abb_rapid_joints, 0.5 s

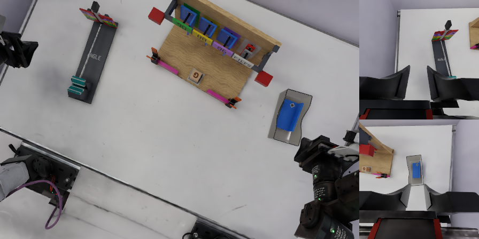R joints -14 80 63 -23 -13 -8, 385 -367 193, 78 4 -63, 2 -100 -4, 39. L joints 32 75 45 -5 28 18, 345 439 157, 87 -2 -50, -2 -100 0, 51. Camera 288 -41 865, 3 1 -100, 39 -92 0
T_ROB_R: MoveAbsJ [-14.3,79.7,63.1,-23.3,-13.3,-8.0], vmax, fine, tool0;
T_ROB_R: g_MoveTo 39.2;
T_ROB_L: MoveAbsJ [32.1,74.6,45.1,-4.6,28.3,17.5], vmax, fine, tool0;
T_ROB_L: g_MoveTo 51.2;

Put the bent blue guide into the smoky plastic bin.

Stop;
